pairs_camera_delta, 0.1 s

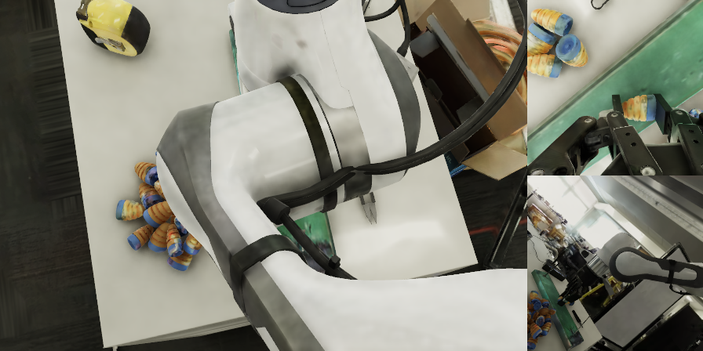R 22 -39 690, 0 26 97, -46 86 -23, 35. Camera 700, 0 -26 -97

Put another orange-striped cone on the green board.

position x=+0 y=+1 z=+4 rotation rx=+0.0 ry=+0.1 rz=+0.1 grip=-31
